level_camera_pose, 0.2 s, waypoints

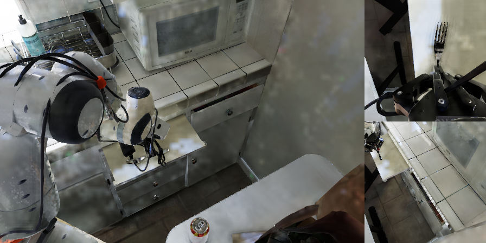R -131 957 604, 0 100 -1, -40 1 92, 5. Camera 1077, 0 78 63, 100 0 0
R467739401500600499460501592005

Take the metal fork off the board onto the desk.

R467731401500600499460501592000
